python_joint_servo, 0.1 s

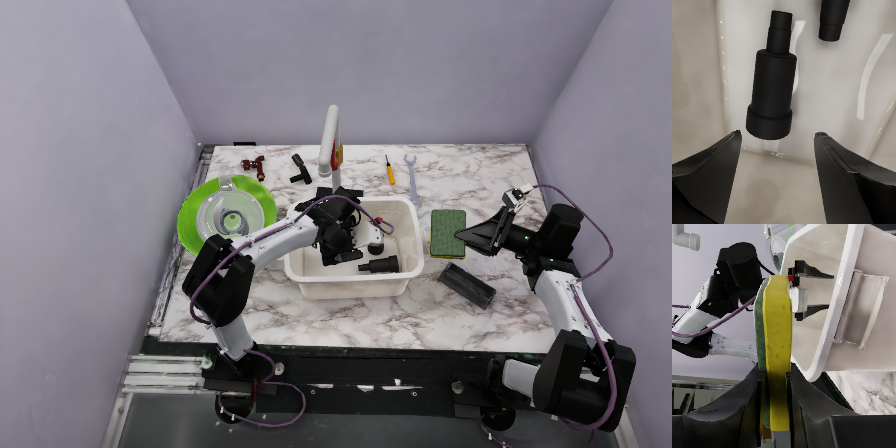R joints -13 72 41 10 -77 53, 282 -188 252, 41 91 -8, 23 -19 -95, 13. L joints -36 97 69 -40 6 41, 304 101 88, 24 -29 -93, -96 -23 -17, 61. Camera -162 30 974, 53 8 -85, 10 -99 -3
right.servo_j([-0.219, 1.248, 0.711, 0.180, -1.336, 0.923])
right.gripper.move(0.013)
left.servo_j([-0.625, 1.701, 1.212, -0.703, 0.113, 0.724])
left.gripper.move(0.061)

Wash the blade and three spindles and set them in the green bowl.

right.gripper.move(0.000)
left.servo_j([-0.607, 1.753, 1.287, -0.744, 0.170, 0.786])
left.gripper.move(0.062)
